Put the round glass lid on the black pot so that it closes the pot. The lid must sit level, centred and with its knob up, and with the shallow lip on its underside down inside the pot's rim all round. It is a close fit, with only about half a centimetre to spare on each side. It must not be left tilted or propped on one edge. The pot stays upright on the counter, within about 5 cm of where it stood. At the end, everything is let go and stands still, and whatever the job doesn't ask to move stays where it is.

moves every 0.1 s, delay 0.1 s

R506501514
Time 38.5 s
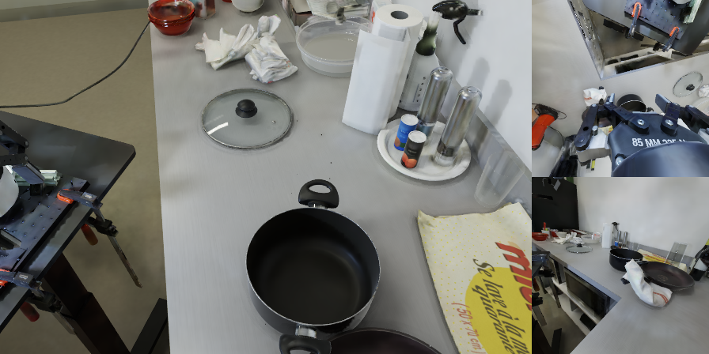C549 R429616330523597512502487599088e320524392

R512503527499500501500
R517504540
R519505546498501502500
R520504548
R515503537
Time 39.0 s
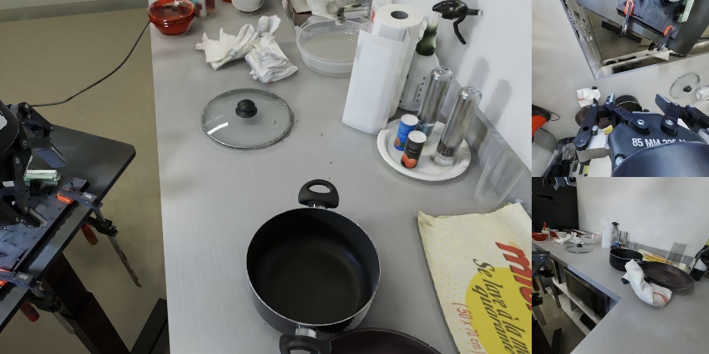C549 R434617341519597512501488599088e320523392

R514503536499502499500
R514503537499502500500
R517503542
R515503535
R515504536498502500500
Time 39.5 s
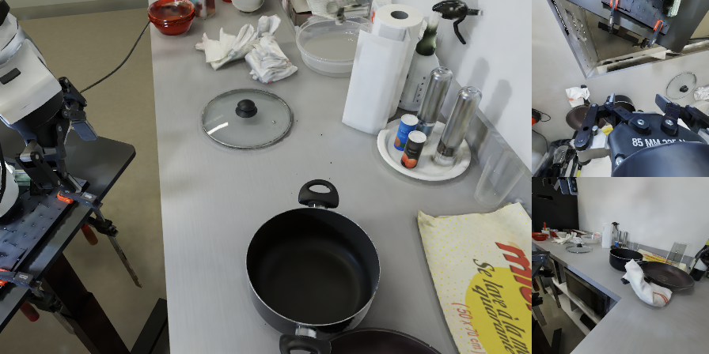C549 R440619356517598511501489599088e321523391

R515506537
R518507541498502501500
R515507533
R517508533
R518509535499502501500
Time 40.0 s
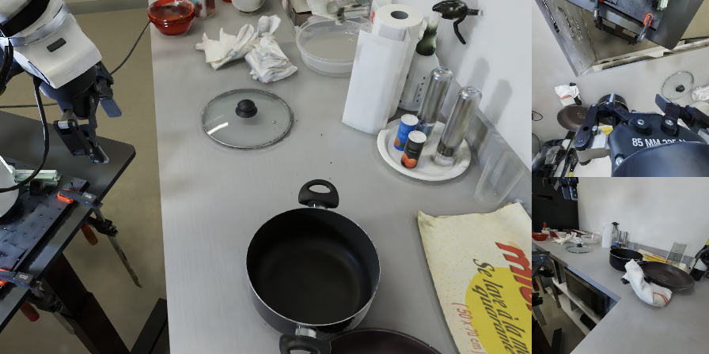C549 R445620370516598509501491600088e323522390

R520509540
R517508533499501501500
R519507534499501501500
R521507535499501502500
R523508539
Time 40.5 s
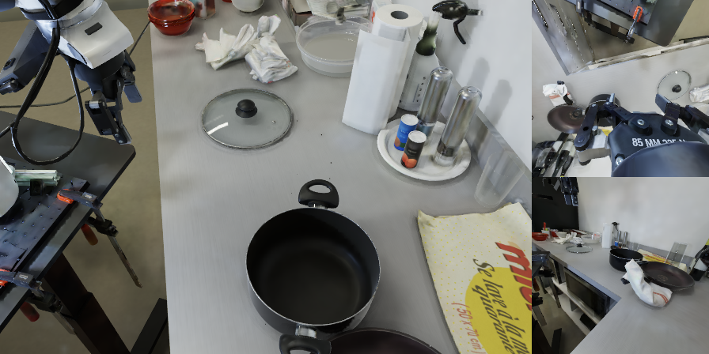C549 R450624383514599508501492600088e328520389

R521507533
R521508534499502502500
R522509536
R524510541499502502500
R521508535
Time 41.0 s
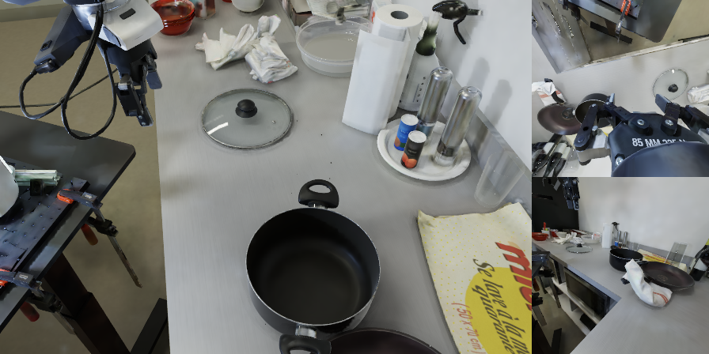C549 R455627396512599506501493600088e337517390

R522510536
R523511537499502502500
R524512541
R521510535
R521512535499501502500
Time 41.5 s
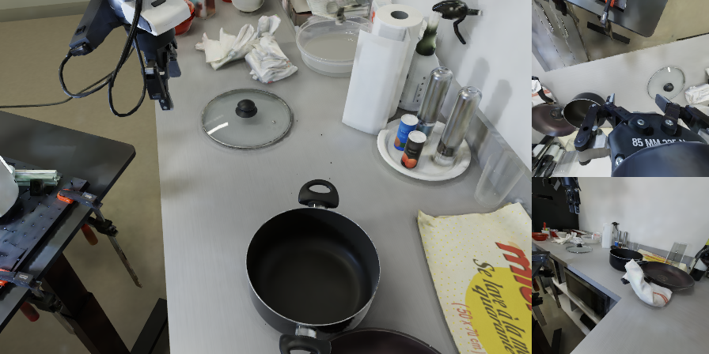C549 R461631410510599505502495600088e348515391

R522513536
R524514539498501502500
R521512533
R522514534
R523515535499501501500
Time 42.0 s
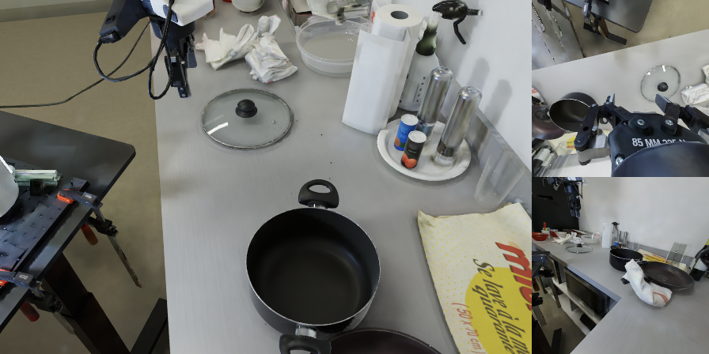C549 R467635424507600504502496600088e361514393

R524517539498501502500
R521515533
R522517534
R523518535499500501500
R524520539499500501500
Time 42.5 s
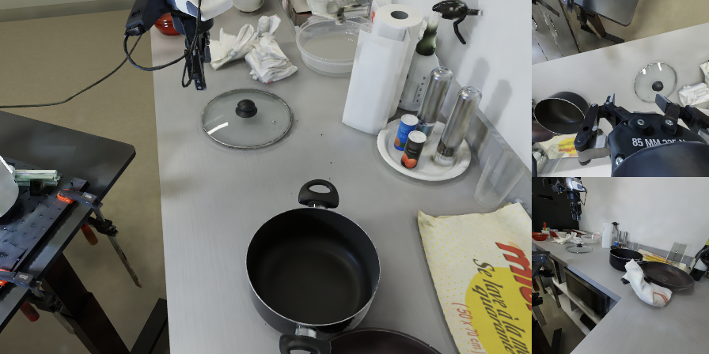C549 R472641436504600503502497600088e374516394

R521517533
R521519534499501502500
R522521535
R523523538498501502500
R519519532
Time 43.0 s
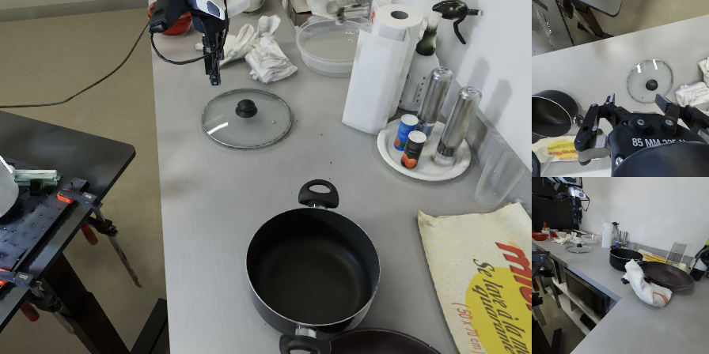C549 R478647449503600502501498600088e388520397

R519522532
R519524531498501502500
R521526533498501502500
R518522527497501502500
R518525526497501502500
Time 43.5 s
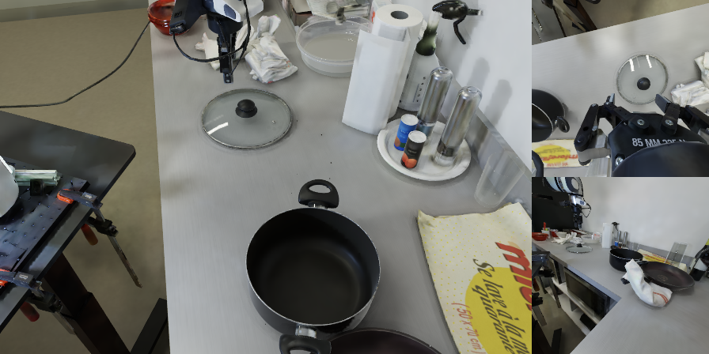C549 R483656462501600502501498600088e401527401

R519527525497501501500
R519529527497502501500
R517526522497502500500
R515525519
R514522515
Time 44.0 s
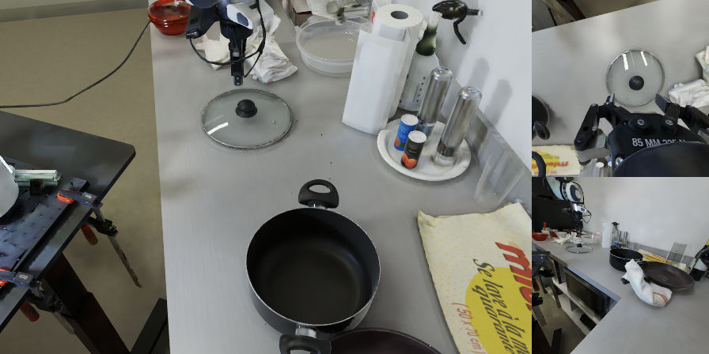C549 R487666472500600502501498600088e411536406

R513519513
R512516510
R511513508
R510511506
R509509505
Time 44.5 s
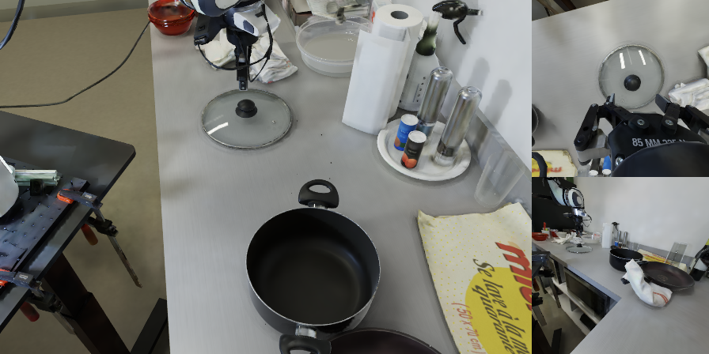C549 R490673478499600502502498600088e416542410

R509508504
R508507504
R508507504
R507505502
R506503500
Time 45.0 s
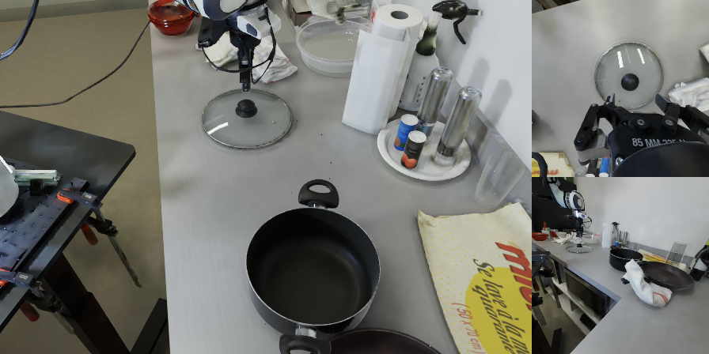C549 R491676480499600502502498600088e418545412

R505501499
R505500498
R503499498
R501499498
hold
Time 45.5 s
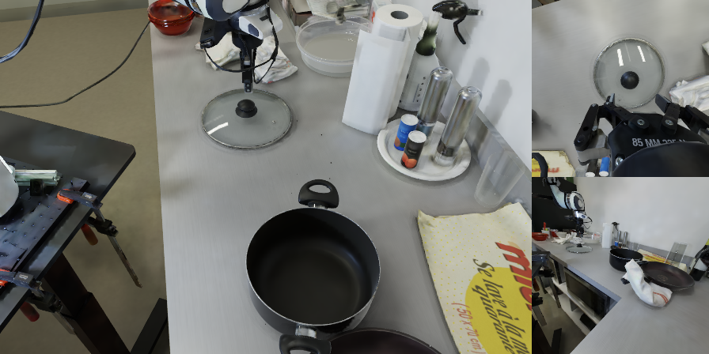C549 R492677480500600500502500600088e419547413

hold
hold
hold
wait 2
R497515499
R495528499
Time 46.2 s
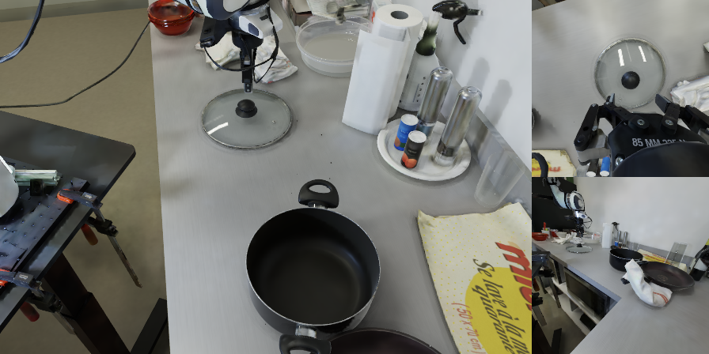C549 R492677480500600499503501600088e419547413

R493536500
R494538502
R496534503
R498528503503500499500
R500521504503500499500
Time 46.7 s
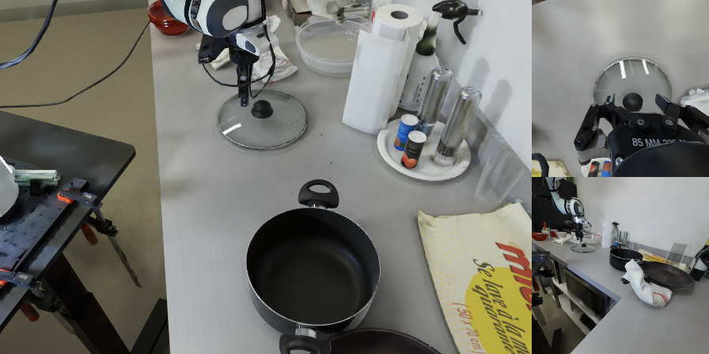C549 R489688479498600497502503600088e421552415

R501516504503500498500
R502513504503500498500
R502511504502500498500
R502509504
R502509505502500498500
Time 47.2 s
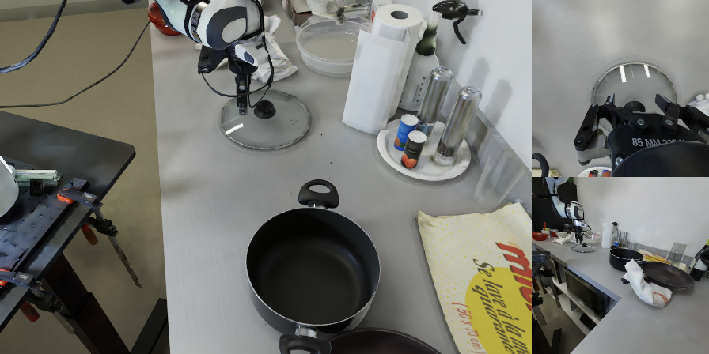C549 R488694478498600498502502600088e423555416

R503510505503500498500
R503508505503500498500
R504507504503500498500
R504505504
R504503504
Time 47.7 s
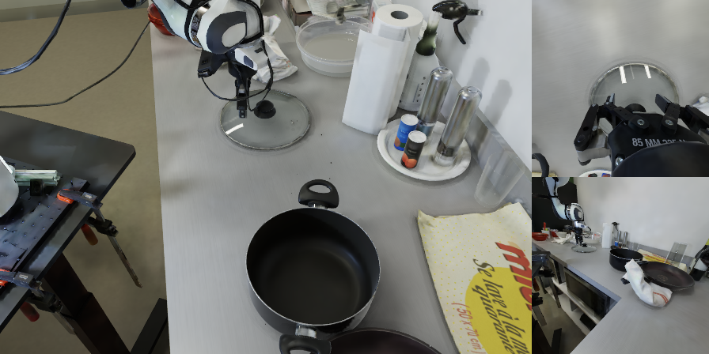C549 R488696478498600498502502600088e423556417

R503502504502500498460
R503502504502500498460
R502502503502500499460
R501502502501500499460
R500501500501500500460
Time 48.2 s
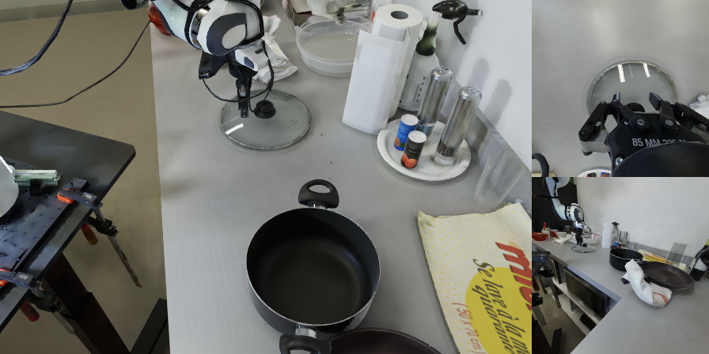C549 R489697479499600500502500600062e424557417

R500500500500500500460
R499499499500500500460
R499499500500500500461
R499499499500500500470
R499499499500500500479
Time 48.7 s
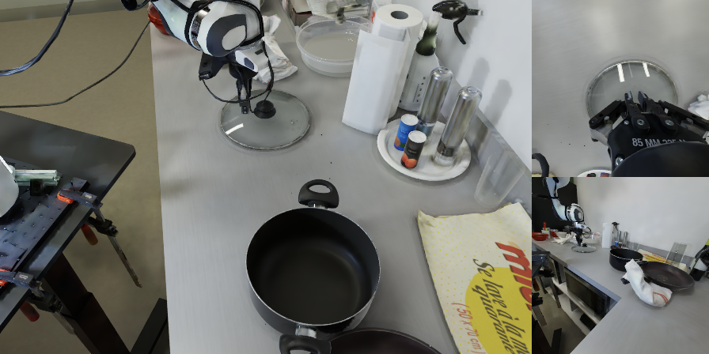C549 R489697480500600500502500600017e424557417

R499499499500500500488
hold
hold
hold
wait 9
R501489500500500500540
